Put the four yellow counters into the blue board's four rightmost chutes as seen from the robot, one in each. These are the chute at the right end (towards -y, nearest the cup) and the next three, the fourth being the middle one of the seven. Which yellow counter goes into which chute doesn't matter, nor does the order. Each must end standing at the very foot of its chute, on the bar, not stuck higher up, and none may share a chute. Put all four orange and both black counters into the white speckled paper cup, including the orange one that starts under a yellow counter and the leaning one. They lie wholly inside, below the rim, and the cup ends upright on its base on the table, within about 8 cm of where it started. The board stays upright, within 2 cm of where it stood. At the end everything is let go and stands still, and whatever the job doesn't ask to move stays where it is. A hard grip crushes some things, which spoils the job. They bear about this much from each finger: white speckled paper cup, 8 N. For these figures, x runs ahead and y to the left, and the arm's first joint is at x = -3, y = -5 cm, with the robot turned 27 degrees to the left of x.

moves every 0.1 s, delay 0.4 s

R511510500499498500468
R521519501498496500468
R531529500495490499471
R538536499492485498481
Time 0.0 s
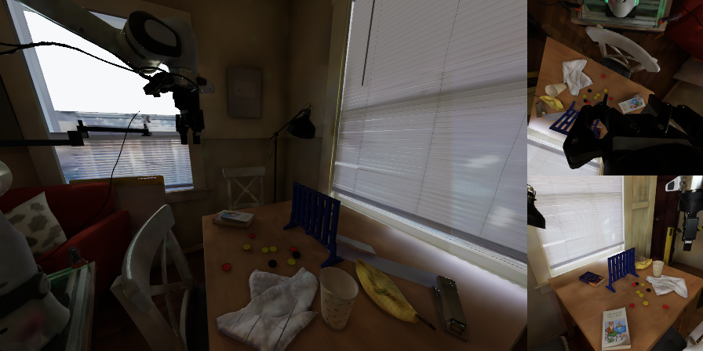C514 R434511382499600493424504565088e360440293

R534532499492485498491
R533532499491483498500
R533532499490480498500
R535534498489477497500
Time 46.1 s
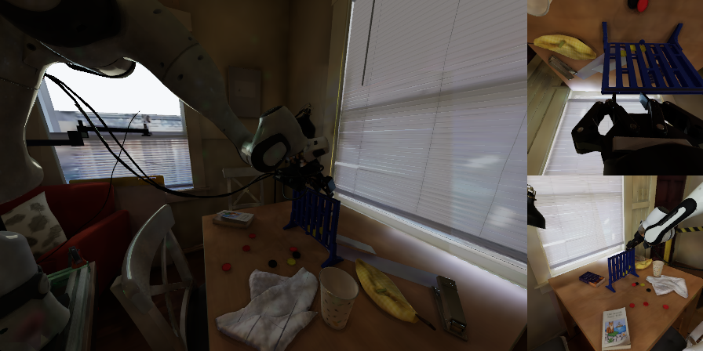C514 R552553384557577528458499591056e421459325

R454503476479487510500
R457508478478486511500
R460512479478486511500
R462514480479485511500
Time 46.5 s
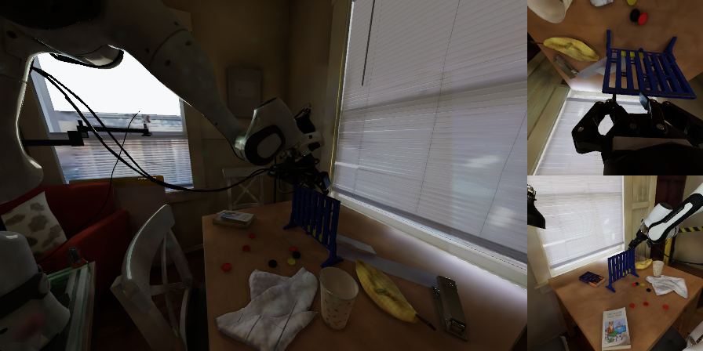C514 R544551381553582524450507586056e416454323

R465517481479485510500
R466518481479485510500
R468520482478486510500
R470520483478486510500
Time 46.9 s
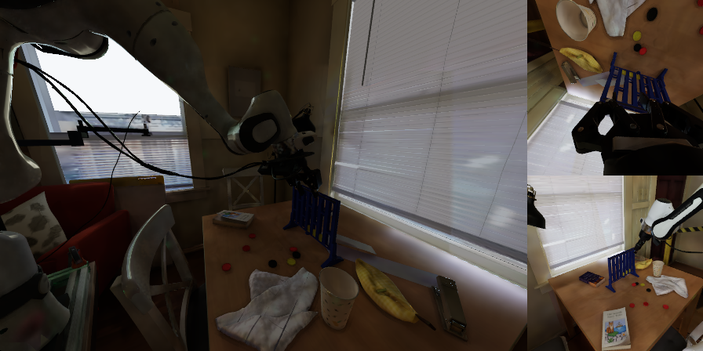C514 R534554377542590512437519575056e411451322

R473522485478486510500
R477523486479485510500
R482526488479485510500
R486528489479485510500
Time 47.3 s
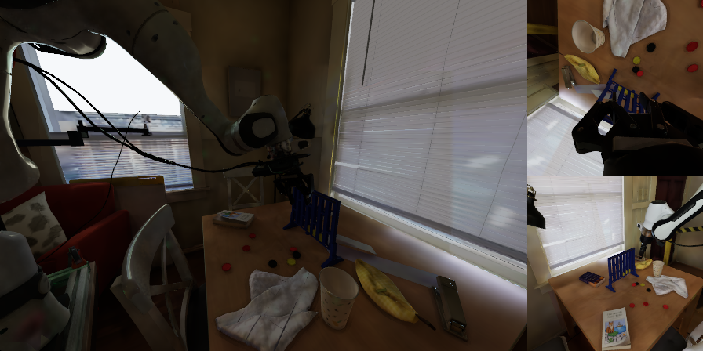C514 R527560373534594500426527561056e410451323

R491530491478486510500
R494530493478486510500
R497531495478486510500
R499531497478486510500
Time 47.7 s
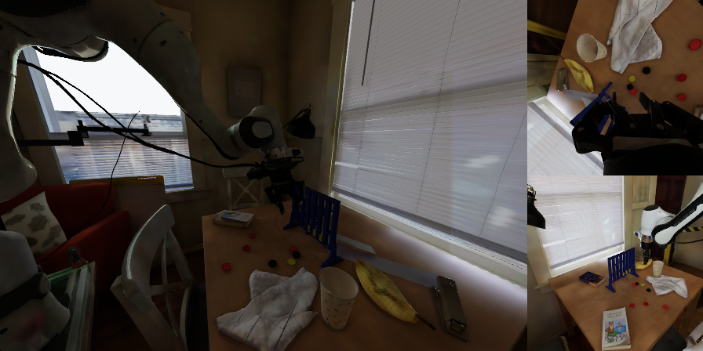C514 R518568369525595482414530540056e411452326

R502532498478486509500
R505532499478486509500
R508532500478486509500
R510531500478486509500
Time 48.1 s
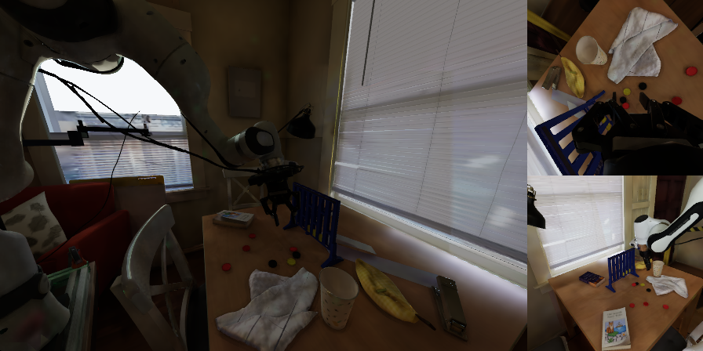C514 R514578367520592466406528520056e415457332

R512531501478486509500
R513530502477486510500
R515530504477486510500
R517530505477486509500
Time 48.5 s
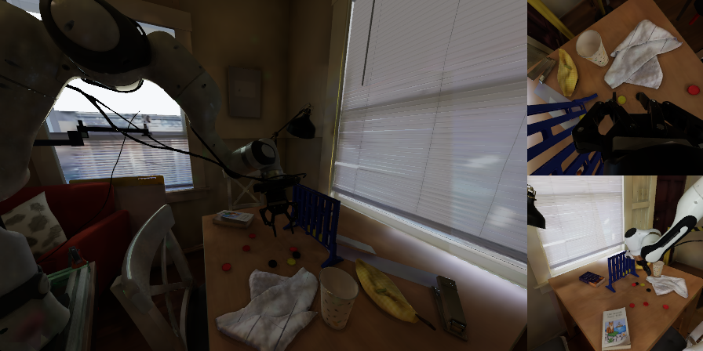C514 R514586367519586452403523502056e420465338

R517529506482489507500
R516527506486492505500
R515522504489495504500
R513517503492497503500
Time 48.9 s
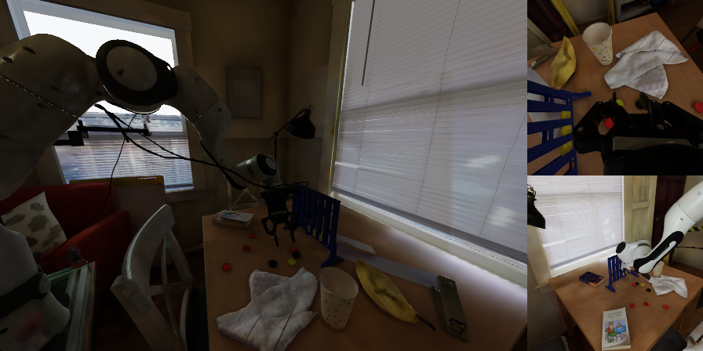C514 R516596367520576438402512483056e425476347

R511512502493498502500
R509509502494498502500
R507507502495499502500
R506504501496499501500
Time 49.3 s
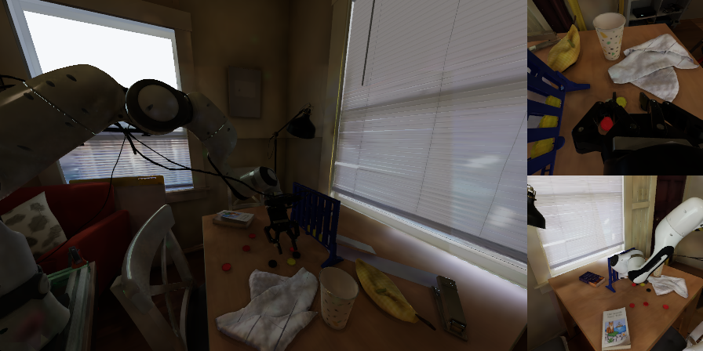C514 R519605369523568431404504472056e429488353

R504504500496500501500
R503505499497500500500
R502505499
R501503499
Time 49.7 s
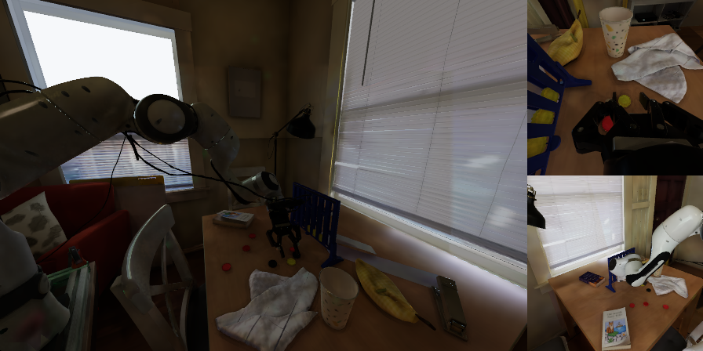C514 R521609370524566429405501469056e430494355

hold
hold
R502498500
R501498500
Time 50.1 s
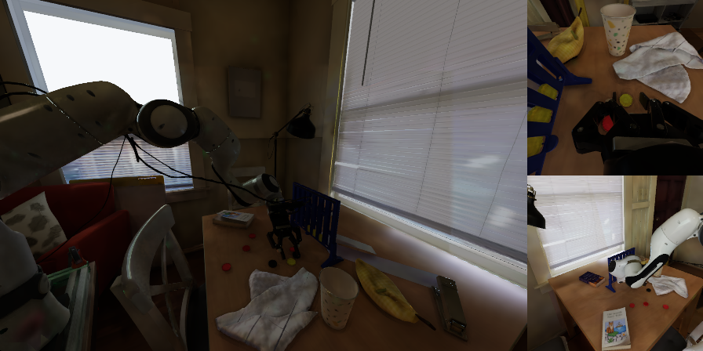C514 R522611370524565428405501469056e430496355

hold
hold
hold
hold
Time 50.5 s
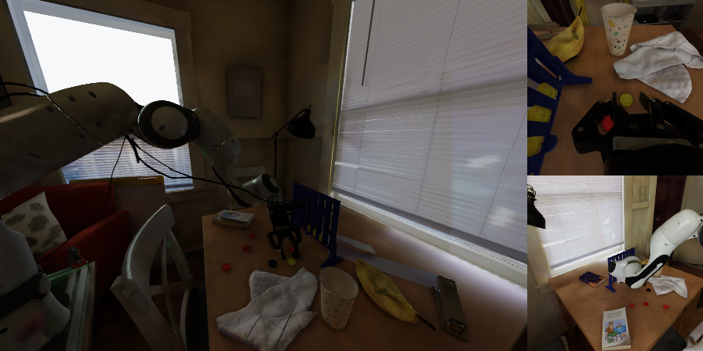C514 R522611370525565428405501469056e431497356

hold
hold
hold
R499503500
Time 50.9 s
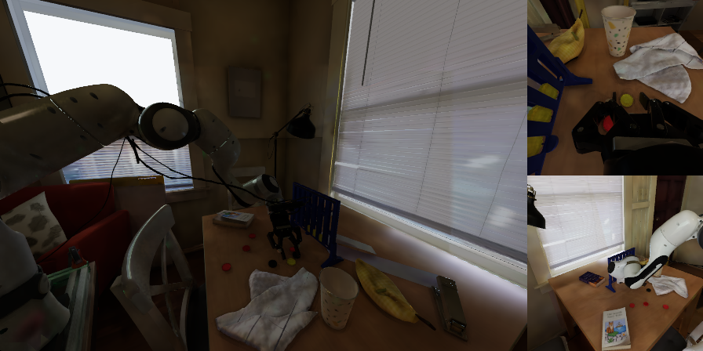C514 R522611370524564427405501469056e430498356

R499506500
R499509499
R499511500
R499512500
R500509501
R501506501
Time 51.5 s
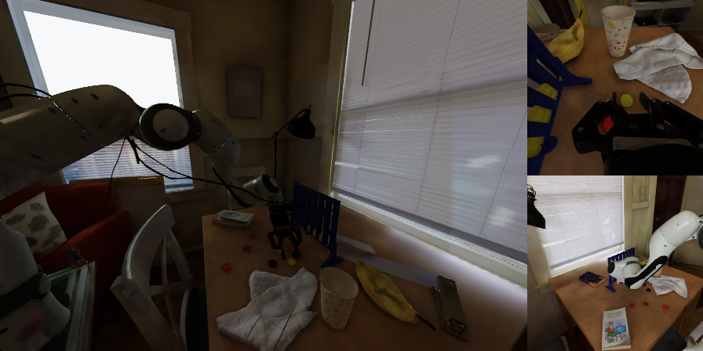C514 R522611370524563427405501469056e431498356

R501504502
R501502502
R501502502
R500502501
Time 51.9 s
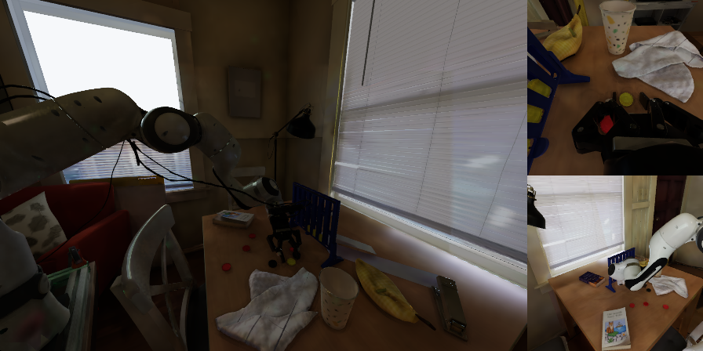C514 R522614369524563426405500469056e431500357

R500502501
R500503501
R500502501
hold
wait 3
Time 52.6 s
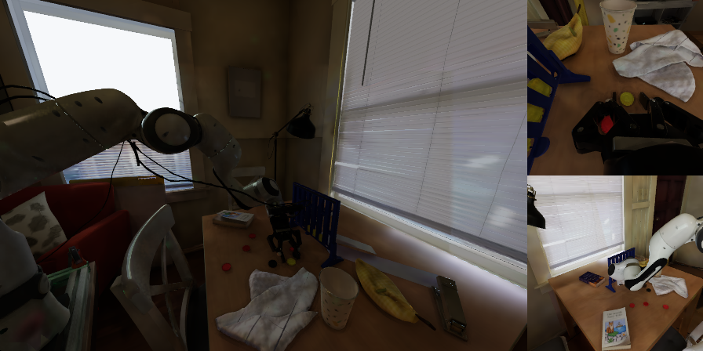C514 R522614369524564427405500469056e431500357

hold
R499500499500501500460
R499500499500500501460
R500500499500500501460
R500500499500500501460
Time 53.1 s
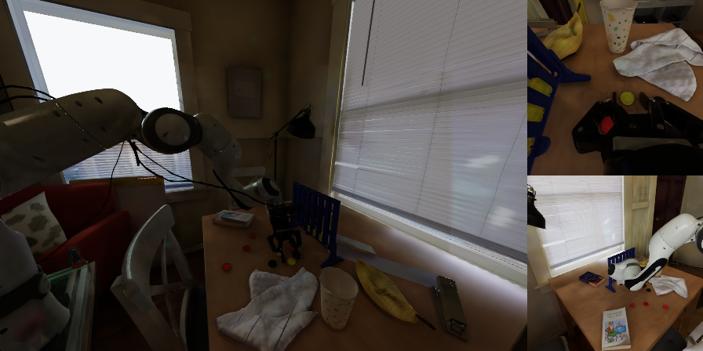C514 R522614370524564427405500469056e431500357

R499497499500500501467
R499495499500500501470
R498483499500501500470
R498470499501501500470
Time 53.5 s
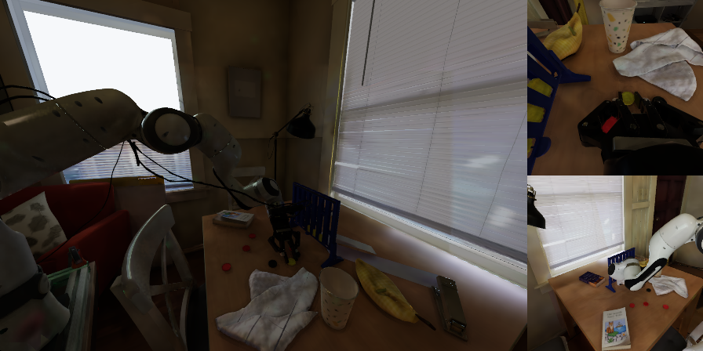C514 R522614370524564427405501470030e431500357

R495456497507505498490
R491446493512510496490
R487446490517513494490
R484450489520514493490
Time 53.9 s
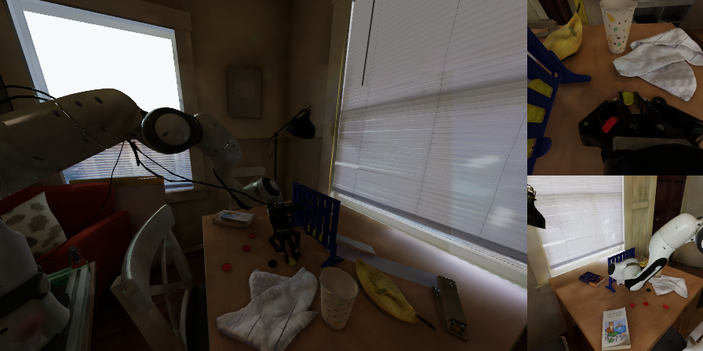C514 R523613370524564427405501470030e431498356

R482455488521514492490
R480459489521514492490
R479461491520514492490
R479461493520514493490
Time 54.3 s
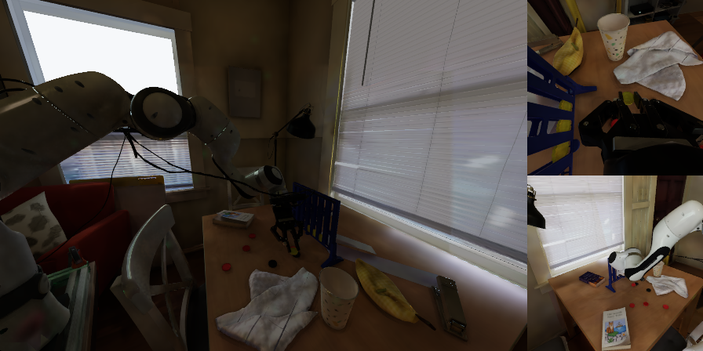C514 R524600370521573434402511481030e429487351

R481461494521514493490
R483461494521514492490
R486461494521514492490
R488461495520514492490
